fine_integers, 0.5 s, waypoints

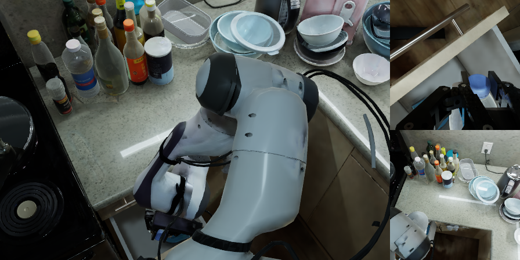R 274 184 -148, -33 33 -88, 10 94 32, 31. Camera -118 73 1030, 55 0 -83, 1 -100 0
27434,18364,-14792,-649,-27514,-4770,3121

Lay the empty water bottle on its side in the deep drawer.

27562,20206,-23095,1925,-28135,-5407,0
